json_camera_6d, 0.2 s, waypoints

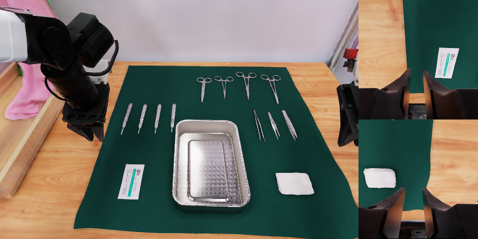R 351 40 485, 1 41 91, 100 0 -1, 28. L -182 32 518, 1 45 89, 100 2 -2, 20. Camera 494, -1 -71 -70
{"right": {"position": [0.351, 0.040, 0.485], "rotation": [0.003, -0.912, 0.411, 1.000, 0.000, -0.006], "gripper": 0.028}, "left": {"position": [-0.182, 0.032, 0.518], "rotation": [0.026, -0.893, 0.450, 1.000, 0.018, -0.022], "gripper": 0.020}}

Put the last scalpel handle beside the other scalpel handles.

{"right": {"position": [0.351, 0.039, 0.485], "rotation": [0.003, -0.912, 0.411, 1.000, 0.000, -0.006], "gripper": 0.028}, "left": {"position": [-0.187, 0.031, 0.506], "rotation": [0.016, -0.911, 0.412, 1.000, 0.011, -0.015], "gripper": 0.020}}
